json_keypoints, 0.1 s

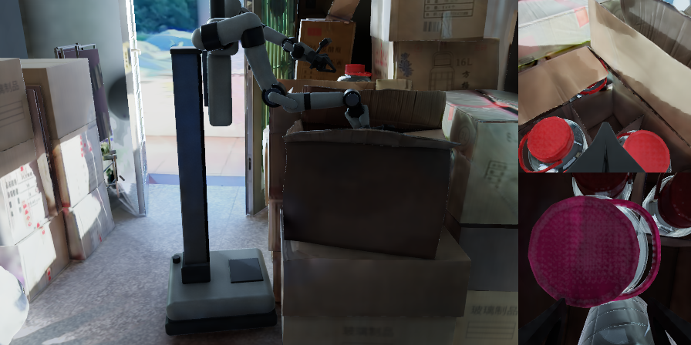R 588 -297 829, 38 -8 -92, -26 -96 -3, 66. L 540 115 1104, 65 -64 -41, -70 -71 0, 0. Base. Camera -58 -1870 1370, 12 93 -34, 99 -13 0
{"right": {"points": [542.3, -288.2, 939.8, 599.4, -255.9, 830.5, 576.8, -339.0, 828.1]}, "left": {"points": [461.8, 191.7, 1153.7, 532.9, 108.0, 1104.3, 546.9, 122.3, 1104.4]}, "base": [0.0, 0.0, 0.000]}

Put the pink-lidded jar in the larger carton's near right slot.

{"right": {"points": [541.9, -313.2, 939.0, 596.8, -286.3, 829.5, 575.0, -355.5, 825.7]}, "left": {"points": [461.7, 191.8, 1153.6, 532.9, 108.3, 1104.2, 546.9, 122.5, 1104.2]}}
